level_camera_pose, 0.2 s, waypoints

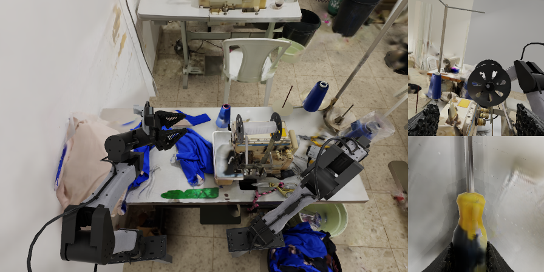R 493 929 412, -8 96 27, 47 -20 86, 25. L -74 553 380, 95 -24 20, 16 -17 -97, 61. Camera 946, -1 85 52, 100 2 0
R623732353492596527547480586025 L481638345595476520516483403061

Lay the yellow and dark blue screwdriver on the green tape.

R622733353490596527547481586000 L481636343593470522517481403060
